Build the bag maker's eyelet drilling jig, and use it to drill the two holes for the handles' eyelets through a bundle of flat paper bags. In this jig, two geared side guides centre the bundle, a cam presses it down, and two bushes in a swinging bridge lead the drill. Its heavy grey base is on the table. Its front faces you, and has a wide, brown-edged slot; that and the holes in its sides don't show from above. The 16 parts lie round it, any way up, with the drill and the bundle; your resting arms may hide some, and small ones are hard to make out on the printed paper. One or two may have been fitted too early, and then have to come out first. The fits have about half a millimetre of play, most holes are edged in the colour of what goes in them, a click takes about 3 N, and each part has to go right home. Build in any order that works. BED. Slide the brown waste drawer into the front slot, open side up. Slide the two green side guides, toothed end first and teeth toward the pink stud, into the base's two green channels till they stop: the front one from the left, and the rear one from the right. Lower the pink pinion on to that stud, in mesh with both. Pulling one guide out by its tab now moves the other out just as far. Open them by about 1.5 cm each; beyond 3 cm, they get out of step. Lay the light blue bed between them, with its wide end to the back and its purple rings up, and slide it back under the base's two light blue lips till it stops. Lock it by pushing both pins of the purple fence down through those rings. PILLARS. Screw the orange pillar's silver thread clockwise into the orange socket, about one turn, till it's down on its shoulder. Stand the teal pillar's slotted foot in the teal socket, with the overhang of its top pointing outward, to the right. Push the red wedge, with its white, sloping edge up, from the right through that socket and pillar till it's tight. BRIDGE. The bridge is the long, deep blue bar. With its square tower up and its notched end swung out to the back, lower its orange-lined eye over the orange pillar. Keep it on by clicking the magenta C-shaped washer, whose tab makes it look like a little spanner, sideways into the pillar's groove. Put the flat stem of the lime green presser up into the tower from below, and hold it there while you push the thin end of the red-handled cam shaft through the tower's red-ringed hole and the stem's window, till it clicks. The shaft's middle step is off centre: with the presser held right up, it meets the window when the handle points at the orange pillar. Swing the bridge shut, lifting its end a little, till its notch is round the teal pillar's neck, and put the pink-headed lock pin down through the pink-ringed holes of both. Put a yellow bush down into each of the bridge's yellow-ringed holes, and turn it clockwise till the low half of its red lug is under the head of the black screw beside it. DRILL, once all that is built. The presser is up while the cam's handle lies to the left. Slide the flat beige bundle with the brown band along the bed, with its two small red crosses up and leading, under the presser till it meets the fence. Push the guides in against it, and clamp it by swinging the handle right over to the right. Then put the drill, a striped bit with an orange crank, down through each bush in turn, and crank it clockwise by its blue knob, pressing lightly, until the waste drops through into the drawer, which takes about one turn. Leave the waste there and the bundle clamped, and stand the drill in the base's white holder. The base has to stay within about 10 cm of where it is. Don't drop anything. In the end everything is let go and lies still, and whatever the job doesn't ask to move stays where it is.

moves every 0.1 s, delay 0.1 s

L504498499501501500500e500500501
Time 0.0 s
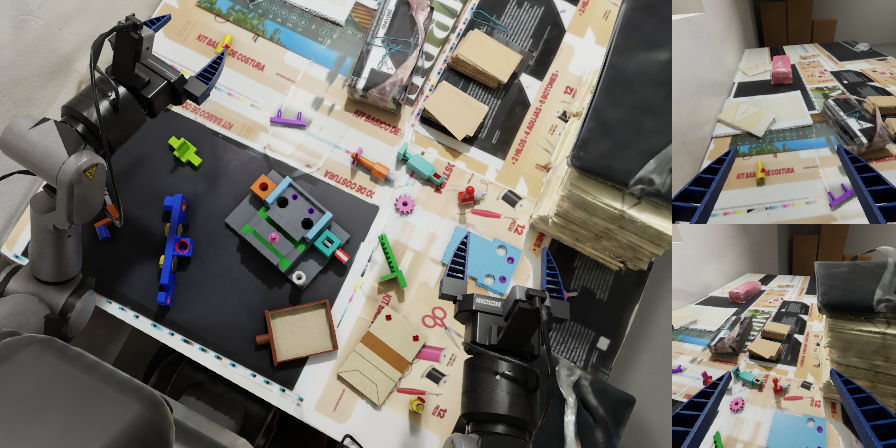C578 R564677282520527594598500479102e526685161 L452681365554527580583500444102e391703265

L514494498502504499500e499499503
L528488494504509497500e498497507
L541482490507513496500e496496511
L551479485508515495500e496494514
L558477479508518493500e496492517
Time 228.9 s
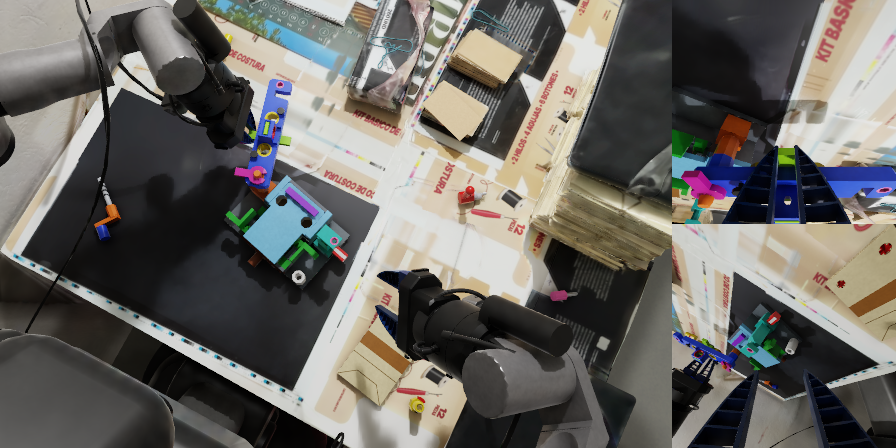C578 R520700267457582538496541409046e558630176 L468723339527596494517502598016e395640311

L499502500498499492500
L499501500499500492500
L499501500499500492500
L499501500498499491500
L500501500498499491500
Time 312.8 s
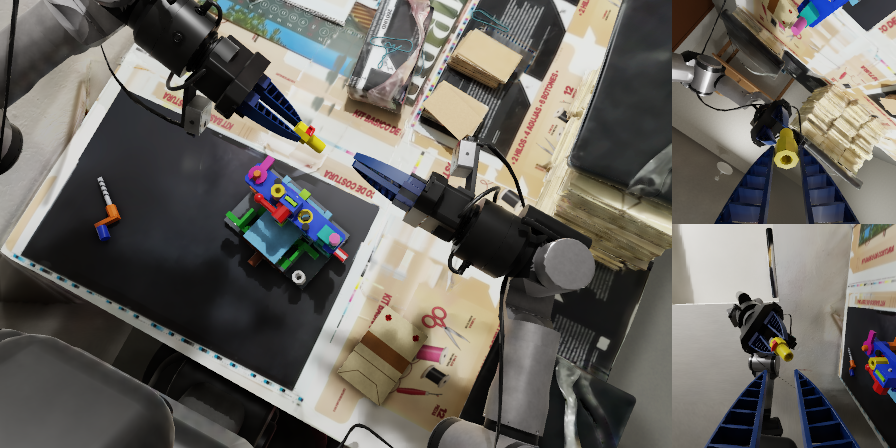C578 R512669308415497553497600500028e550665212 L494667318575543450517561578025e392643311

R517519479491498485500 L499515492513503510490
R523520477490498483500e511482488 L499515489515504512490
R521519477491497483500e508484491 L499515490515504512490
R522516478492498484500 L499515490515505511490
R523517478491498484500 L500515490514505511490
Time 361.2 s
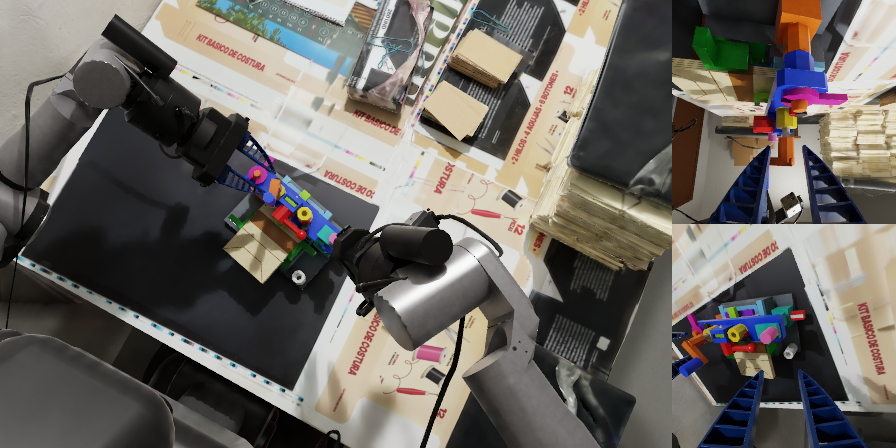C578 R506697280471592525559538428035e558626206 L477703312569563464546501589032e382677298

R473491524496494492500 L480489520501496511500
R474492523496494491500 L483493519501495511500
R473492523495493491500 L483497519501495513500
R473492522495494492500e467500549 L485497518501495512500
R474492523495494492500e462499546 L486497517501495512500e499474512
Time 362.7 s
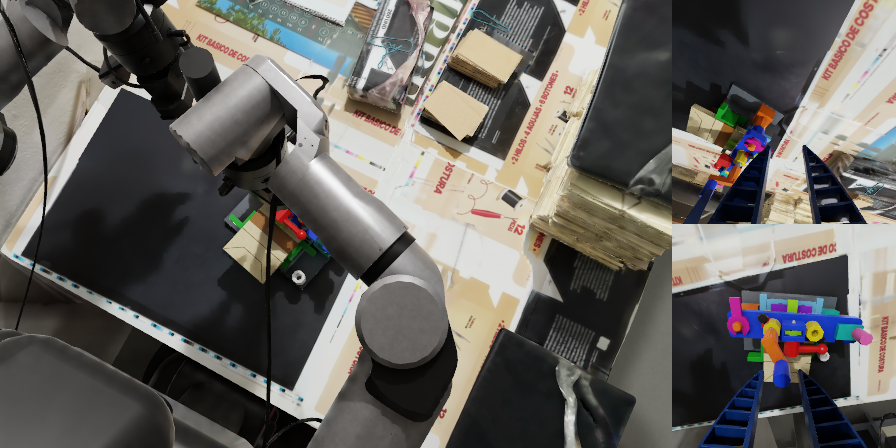C578 R479695304499600500580500440035e520624255 L452699340522596485508514599032e388646310

L494499508502496506500e504485501
L495499506502497505500e501484501
L491499509503497506500
L492499509502497505500
Re500492499 L493499507502497504500
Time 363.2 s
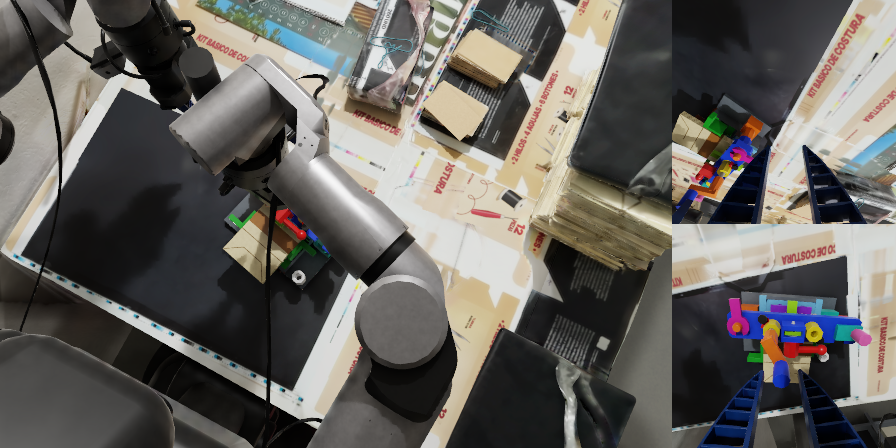C578 R479695304500600500580500440035e520623255 L449698345512599490500510599032e391640311

Re500492498 L495499506502497504500
R503499501 L495499506501497504500e505488500
L496499506501497504500e505486500
L494499506502498504500
L497499503
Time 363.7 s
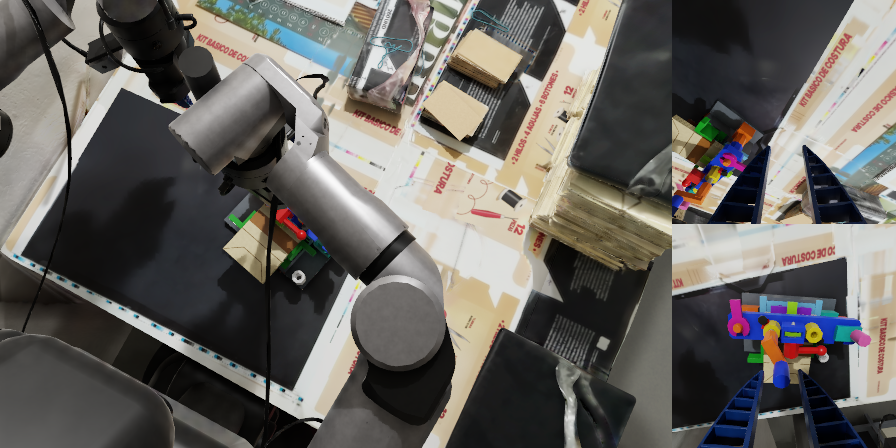C578 R479695304500600500580500440035e519622255 L446698347506599492495508600032e393636311

L498500501
hold
hold
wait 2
R499503501
R500506501
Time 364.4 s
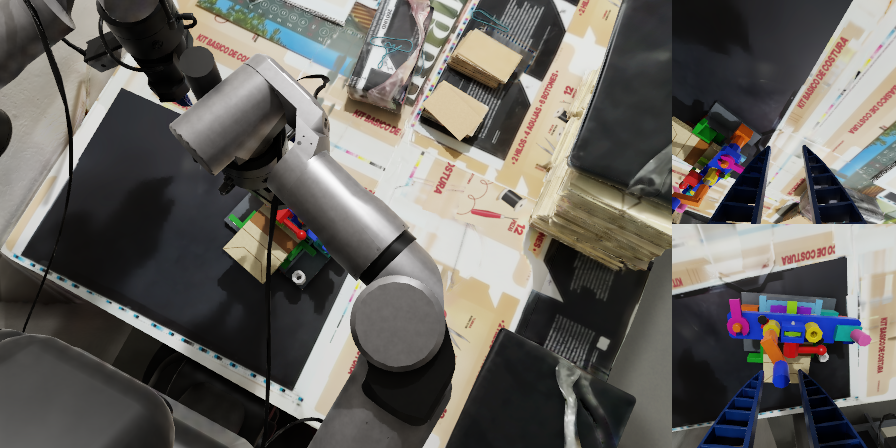C578 R479695304500600500580500440035e519621254 L446698348506600493494507600032e394636311

R500508500
R500508499
R499507499
R499507499
R500505499500500500472
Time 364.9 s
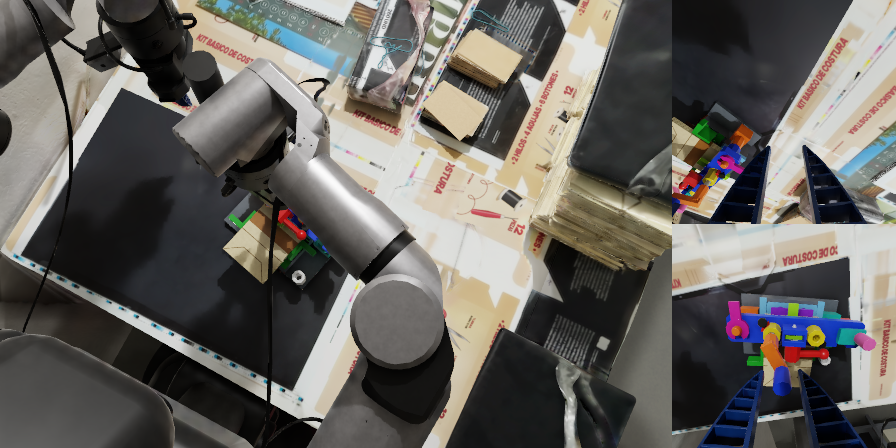C578 R479697304500600500580501440035e519622255 L446698348505600493494507600032e393636311

R500503499500500500472
R500502499500500500484
R500502500500500500490
R500502500500501500490
R501502500500501500490
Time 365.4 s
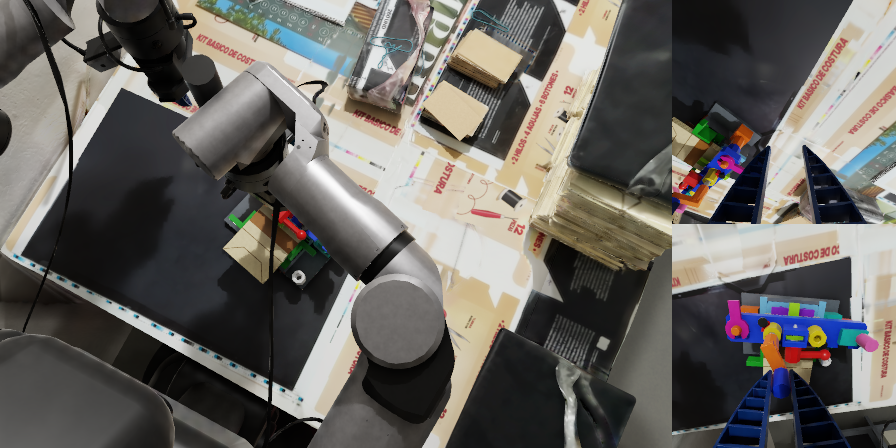C578 R478698304500600501580501441018e520623255 L446698348505600493494507600032e393636311

R501501500
R500501500
R500501500
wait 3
R494502502500500500506
R487503505
R486504509
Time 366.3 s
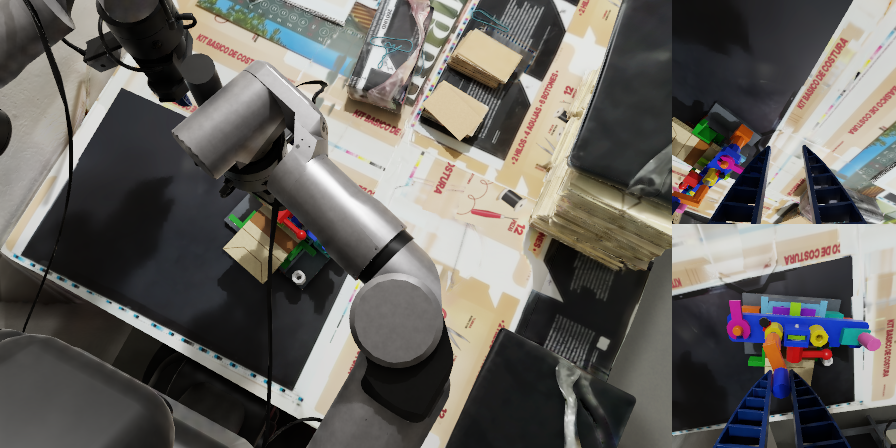C578 R477699305499600501580501440018e518623255 L446698348505600493494507600032e393636311

R487501512
R491500515
R494501516
R498501516
R502502516
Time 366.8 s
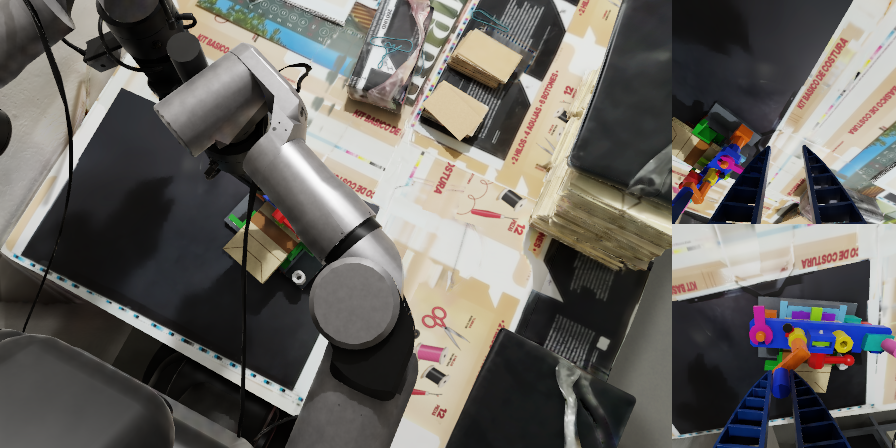C578 R473699311499600501580501440018e510625259 L446698348505600493494507600032e393636311

R507502515
R510502514
R514502511
R517501509
R518501504
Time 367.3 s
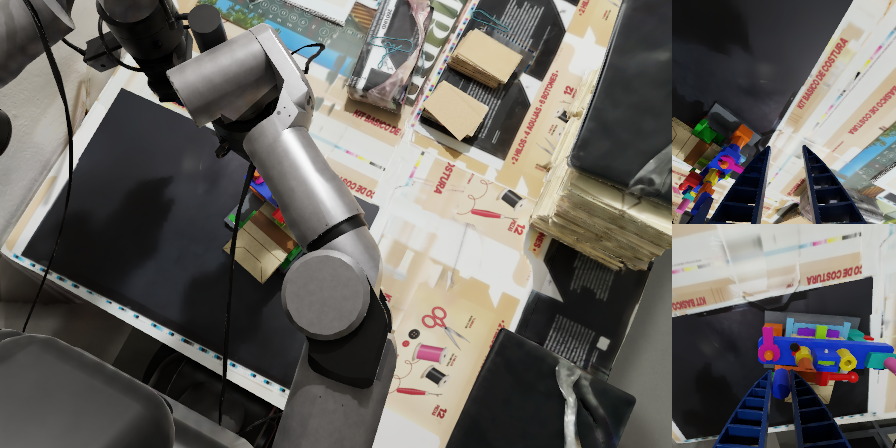C578 R476700318498600501580502441018e505626260 L446698348505600493494507600032e393636311

R520502501
R518502495
R518502492
R515502488
R513502485
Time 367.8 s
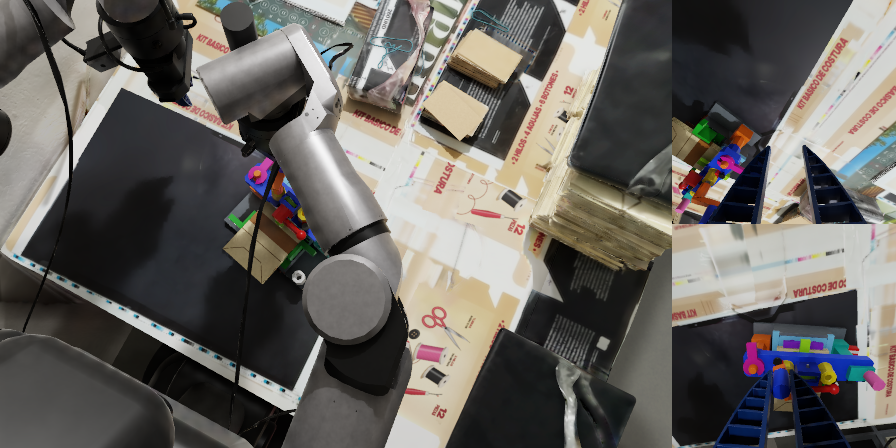C578 R484700318499600502580502440018e510626259 L446698348505600493494507600032e393636311

R508502483
R505502481
R500502481
R497502481
R492502482
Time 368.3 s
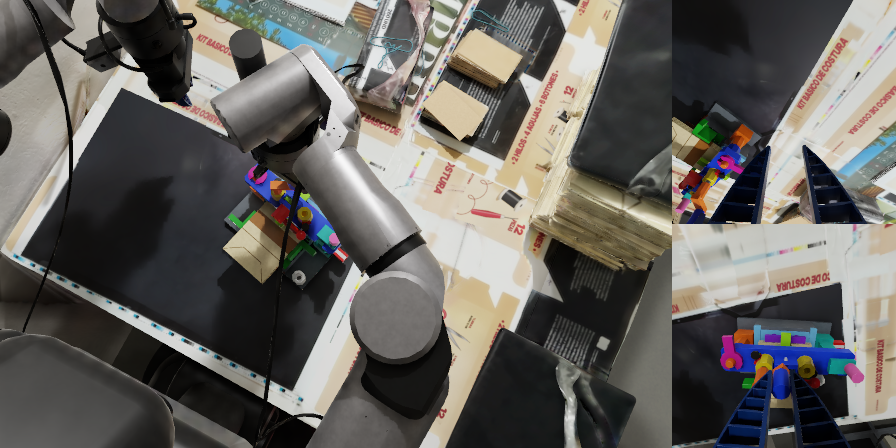C578 R488700310500600501580501440018e520625255 L446698348505600493494507600032e393636311

R490501485
R487499489
R485500491
R490499495
R490499498
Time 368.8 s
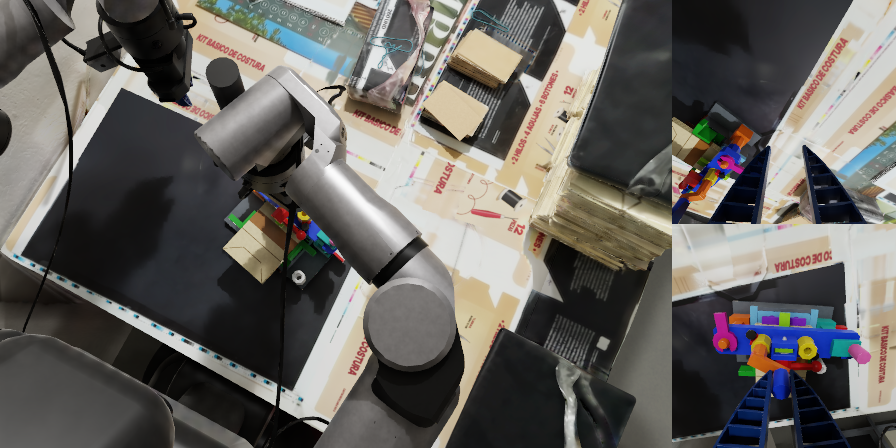C578 R483701304500600501580501440018e522624254 L446698348505600493494507600032e393636311

R489499499
R487499499
R492498500
R493499501
R492499502
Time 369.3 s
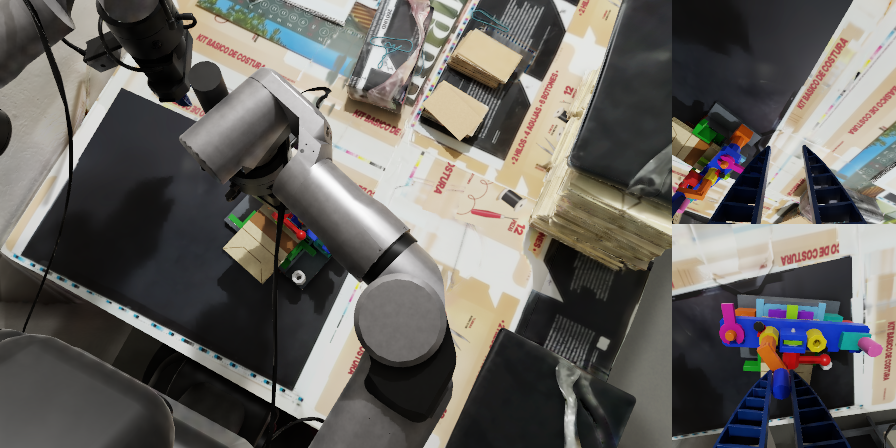C578 R479701304500600501580501440018e520624255 L446698348505600493494507600032e393636311

R491499502
R491499503
R492499503
R495499501
R498499500
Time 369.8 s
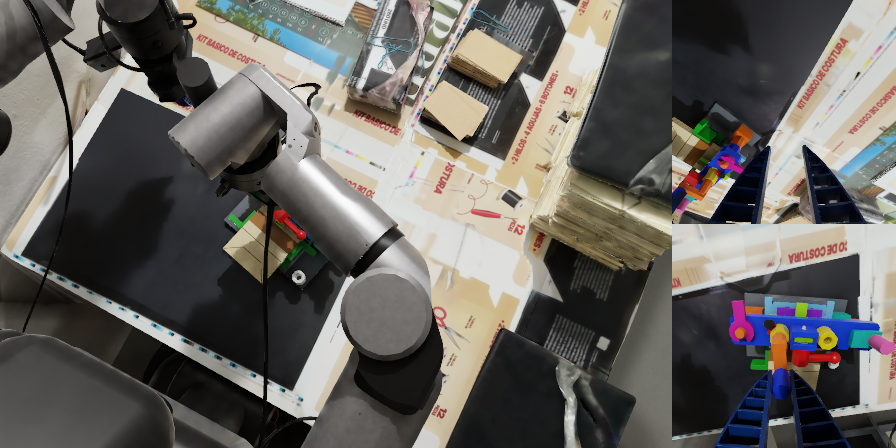C578 R476701305500600501580501440018e517624256 L446698348505600493494507600032e393636311

R498499499
R498499499
R498499499
R498499499
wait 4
R500500500500500500515
R500500501500500500515
R504505506500500500510
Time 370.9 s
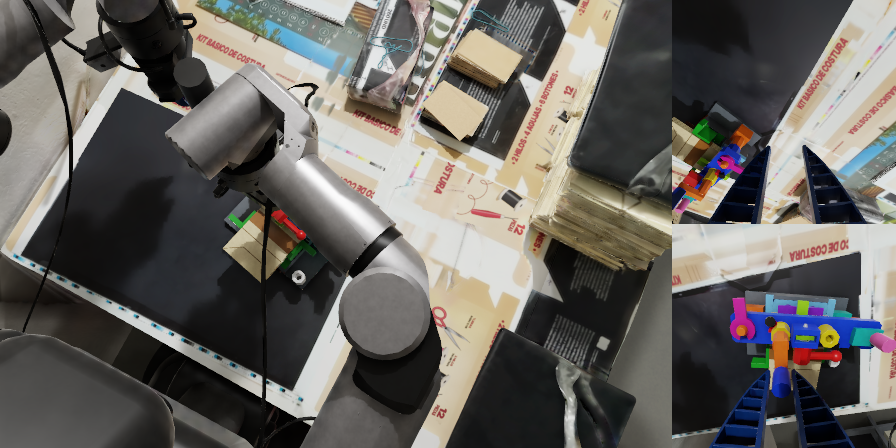C578 R475701305499600500580501440026e517625256 L446698348505600493494507600032e393636311

R507510509
R506509506
R505509505
R505509507
R506510506
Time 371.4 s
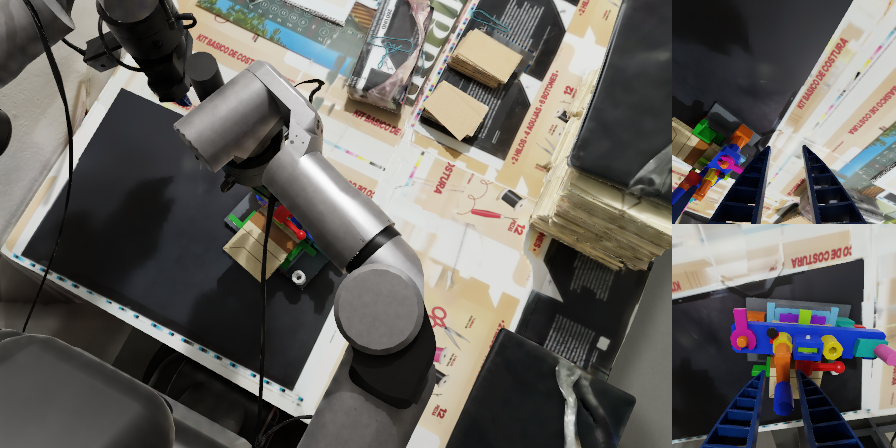C578 R477704308499600501580501440032e516626257 L446698348505600493494507600032e393636311

R505506504
R504506504
R504507504
R505508504
R505507505
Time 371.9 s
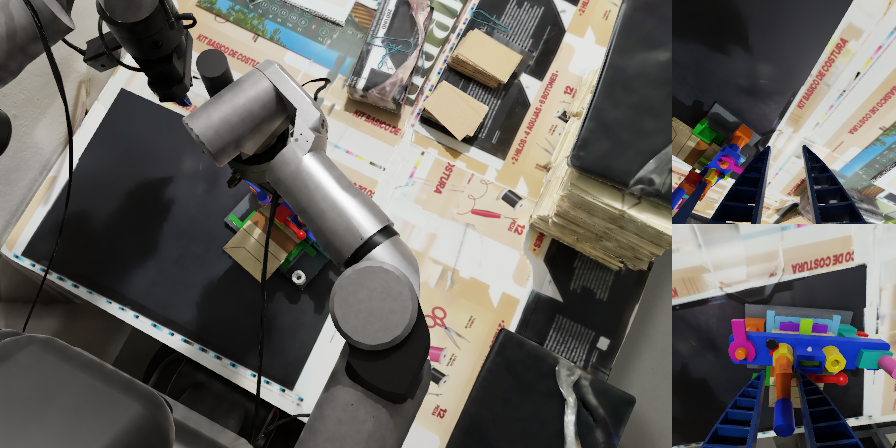C578 R479707310499600500580501440032e515628257 L446698348505600493494507600032e393636311

R504506504
R503505502500500500475
R503503501500500500475
R502502501500500500486
R502502501500500500491
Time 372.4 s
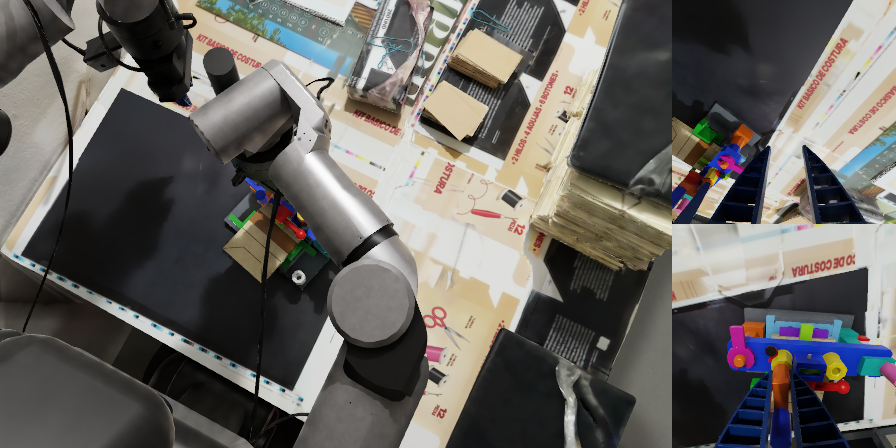C578 R479708311499600500580501440017e515629258 L446698348505600493494507600032e393636311

R502502501500500500491
R502502501500500500491
R502501501
hold
hold
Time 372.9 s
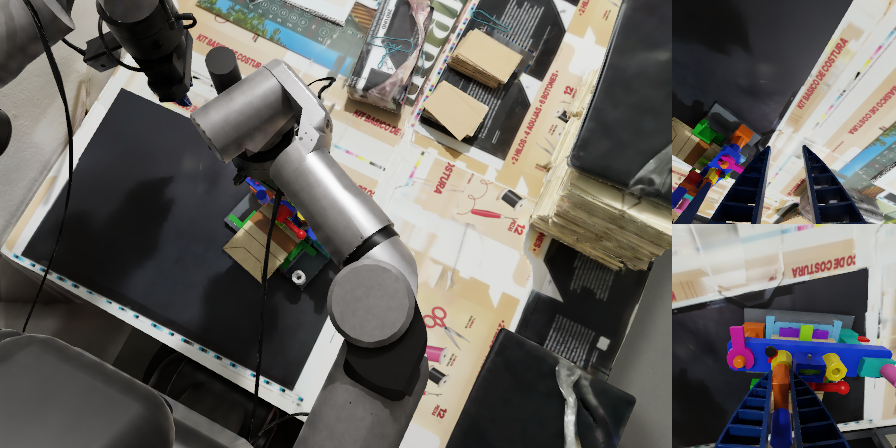C578 R480708311499600500580501441017e515629258 L446698348505600493494507600032e393636311

hold
R501497500
R501493500
R501478500
R501464501
R500457502
R500458502
R509467494
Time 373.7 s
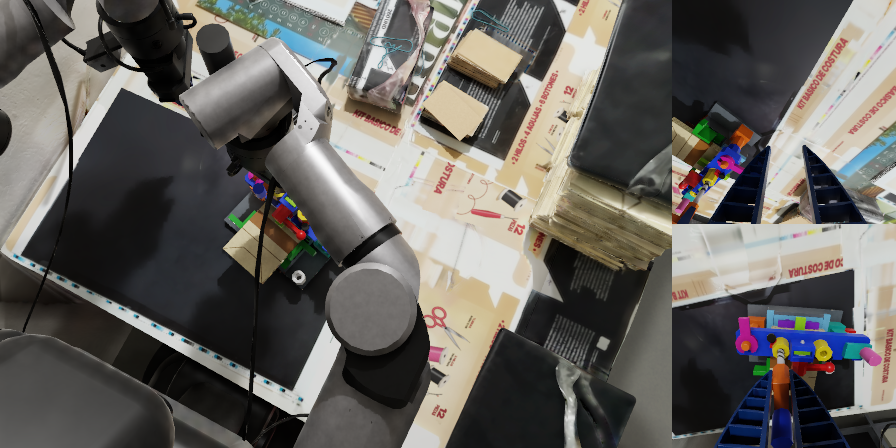C578 R480696310499600499580500440017e515623257 L446698348505600493494507600032e393636311

R516478488
R518486486
R508492491
R507499492
R507503491
